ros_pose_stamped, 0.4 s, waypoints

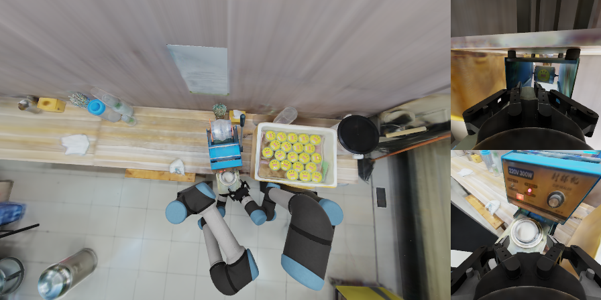R 118 82 285, 54 41 -73, 60 -80 -1, 85. L 160 126 87, 97 -25 5, 25 97 0, 30. Camera 215 137 1280, 15 1 -99, 0 -100 -1
right_pose: {position: {x: 0.1179, y: 0.0816, z: 0.2852}, orientation: {x: -0.884, y: -0.293, z: -0.345, w: 0.119}}
right_gripper: {position: 0.0846}
left_pose: {position: {x: 0.1597, y: 0.1263, z: 0.0868}, orientation: {x: 0.085, y: 0.685, z: -0.093, w: 0.717}}
left_gripper: {position: 0.0302}

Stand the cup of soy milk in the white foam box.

right_pose: {position: {x: 0.1111, y: 0.0866, z: 0.2696}, orientation: {x: -0.889, y: -0.280, z: -0.345, w: 0.109}}
left_pose: {position: {x: 0.1560, y: 0.1258, z: 0.1047}, orientation: {x: 0.084, y: 0.684, z: -0.094, w: 0.718}}
left_gripper: {position: 0.0300}
